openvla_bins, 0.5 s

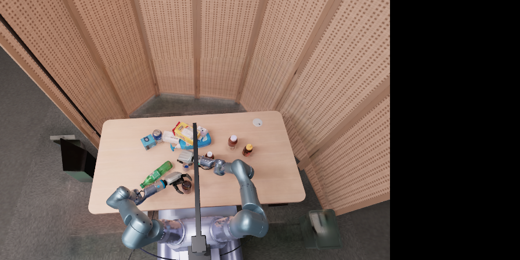R -62 220 1437, -5 70 71, -96 -22 15, 35, tips -26 94 112, -45 126 133, -46 75 91, -54 66 71, -70 68 55. L -55 350 1358, 79 61 10, 52 -74 43, 85, tips -2 75 134, 10 149 140, 18 75 88, 38 79 89, 57 85 84. Camera 1432, -2 -51 -86

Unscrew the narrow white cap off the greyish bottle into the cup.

128 123 119 128 128 128 116 128 128 128 128 128 128 128 128 128 128 128 128 128 128 128 115 120 129 128 128 128 235 128 128 128 128 128 128 128 128 128 128 128 128 128 128 128
